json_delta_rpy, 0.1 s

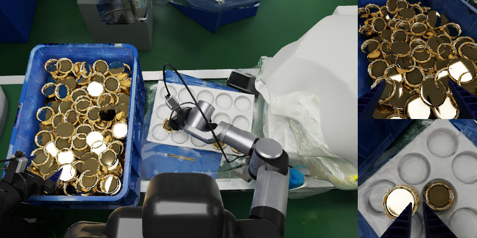R 507 3 86, 41 34 -85, 64 -76 1, 20. L 243 415 342, 74 -31 -60, -39 -92 0, 103. Camera 26 -22 1304, 36 1 -93, 1 -100 -1

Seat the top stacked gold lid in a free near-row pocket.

{"right": {"position": {"x": -0.7, "y": 1.3, "z": -4.8}, "rotation": {"roll": 0.2, "pitch": -0.1, "yaw": 0.1}}}
